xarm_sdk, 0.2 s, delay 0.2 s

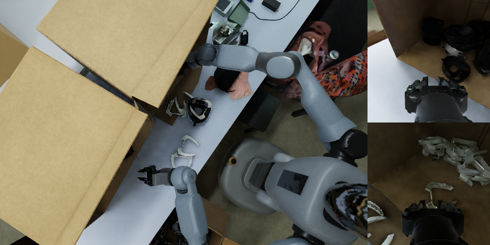R 779 -268 55, 58 31 -76, 48 -88 0, 31. L 652 284 148, 64 37 -67, 50 -87 0, 27. Camera 509 59 1258, 6 -9 -99, -89 -45 -1
right.set_servo_cartesian([779.4, -268.1, 54.9, 179.9, -41.0, 28.7])
right.set_gripper_position(257)
left.set_servo_cartesian([652.5, 283.7, 147.5, -179.7, -47.9, 29.5])
left.set_gripper_position(223)

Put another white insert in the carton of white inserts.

right.set_servo_cartesian([702.2, -181.7, 81.9, 181.2, -33.2, 21.9])
right.set_gripper_position(267)
left.set_servo_cartesian([652.4, 283.8, 147.5, -179.7, -47.8, 29.5])
left.set_gripper_position(228)
